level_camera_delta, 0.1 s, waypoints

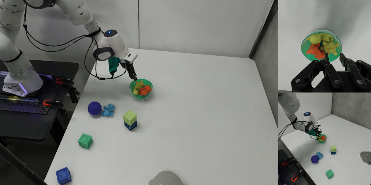R -30 896 932, 35 94 4, -14 1 99, 36. Camera 1041, 0 75 67, 100 0 0

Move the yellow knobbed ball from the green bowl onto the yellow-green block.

R512531498500500501501
